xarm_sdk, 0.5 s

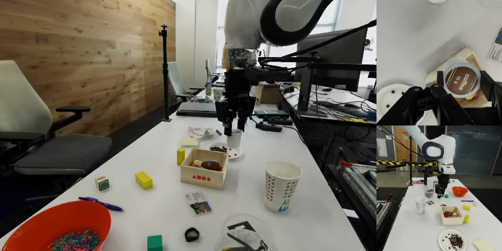R 472 23 180, -2 3 -100, 60 80 1, 50. Camera 447 580 384, 27 -90 -33, -96 -28 1
arm.set_servo_cartesian([472.3, 23.1, 179.6, 179.5, -1.9, 142.8])
arm.set_gripper_position(481)

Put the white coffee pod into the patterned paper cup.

arm.set_servo_cartesian([387.3, 61.4, 185.2, 179.9, -0.3, 141.8])
arm.set_gripper_position(457)
